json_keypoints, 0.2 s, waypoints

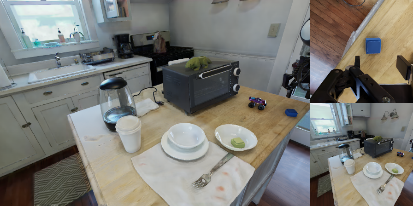R 379 -344 93, -1 0 -100, 83 55 0, 62. Camera 297 481 413, 71 -53 -47, -62 -78 -7
{"arm": {"points": [380.1, -344.6, 213.0, 345.4, -366.8, 93.1, 413.5, -321.6, 92.9]}}

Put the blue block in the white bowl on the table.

{"arm": {"points": [378.4, -341.1, 191.0, 344.1, -363.7, 71.0, 412.2, -318.1, 70.9]}}
